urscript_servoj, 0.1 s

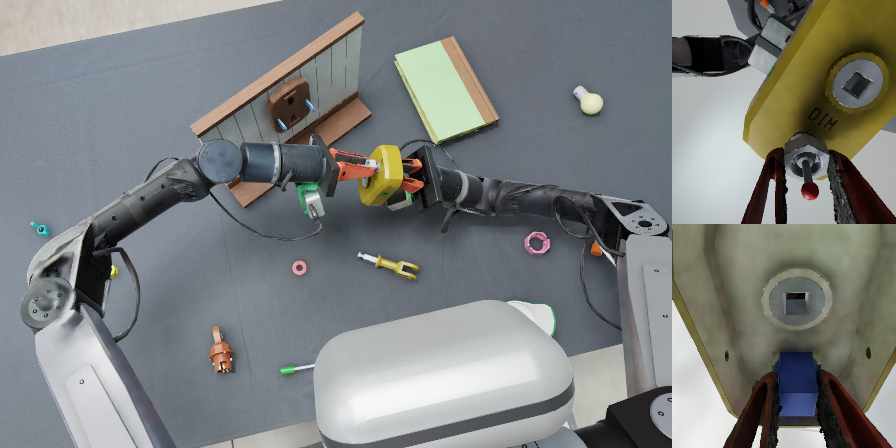R joints 1 146 -100 128 -67 31, 445 -102 219, 18 79 59, -98 13 13, 18. L joints -28 154 -90 -49 35 -148, 456 -57 241, -13 -93 -35, 81 10 -57, 21. Camera 164 69 1029, 26 -7 -96, -25 -97 0
servoj([0.0206, 2.5474, -1.7377, 2.2366, -1.1732, 0.5406]) # right
rq_move(205) # right
servoj([-0.4965, 2.6918, -1.5682, -0.8569, 0.6035, -2.5852]) # left
rq_move(194) # left

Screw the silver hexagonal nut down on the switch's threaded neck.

servoj([0.0213, 2.5593, -1.7548, 2.2313, -1.1944, 0.5521]) # right
rq_move(255) # right
servoj([-0.4969, 2.6974, -1.5740, -0.8593, 0.6086, -2.5675]) # left
rq_move(247) # left
